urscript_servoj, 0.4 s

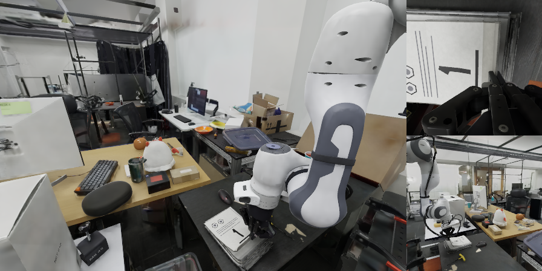R joints 28 45 -4 -133 -7 182 -56, 439 199 92, 7 1 -100, -100 6 -7, 3. Camera 241 588 615, 72 -60 -36, -64 -77 0
servoj([0.4832, 0.7810, -0.0697, -2.3258, -0.1298, 3.1761, -0.9775])
rq_move(247)

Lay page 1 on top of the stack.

servoj([0.5299, 0.8688, -0.1025, -2.2827, -0.1110, 3.2265, -0.9394])
rq_move(255)
